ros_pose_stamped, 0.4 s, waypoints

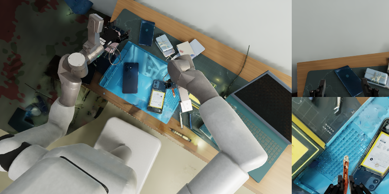R 469 -100 46, 0 1 -100, -62 78 1, 12. L 570 215 190, 94 -19 -28, -19 -98 2, 70. Camera 220 -79 892, 17 8 -98, 44 -90 0
right_pose: {position: {x: 0.4686, y: -0.1001, z: 0.0464}, orientation: {x: -0.329, y: 0.944, z: 0.003, w: 0.000}}
right_gripper: {position: 0.0117}
left_pose: {position: {x: 0.5705, y: 0.2147, z: 0.1905}, orientation: {x: 0.798, y: -0.071, z: 0.596, w: 0.063}}
left_gripper: {position: 0.0702}

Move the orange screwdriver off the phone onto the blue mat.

right_pose: {position: {x: 0.4850, y: -0.1077, z: 0.0341}, orientation: {x: -0.328, y: 0.945, z: 0.002, w: 0.002}}
right_gripper: {position: 0.0000}
